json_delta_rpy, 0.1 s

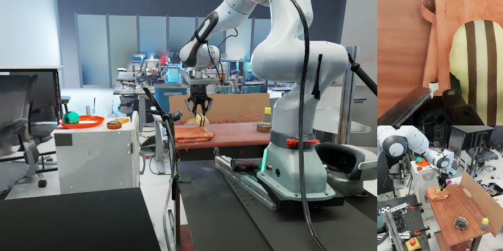R 539 188 91, -21 -3 -98, -11 99 -1, 34. Camera -751 383 374, 97 -11 -24, -11 -99 0

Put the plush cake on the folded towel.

{"arm": {"position": {"x": -1.3, "y": -0.7, "z": -5.0}, "grip": 0.00}}
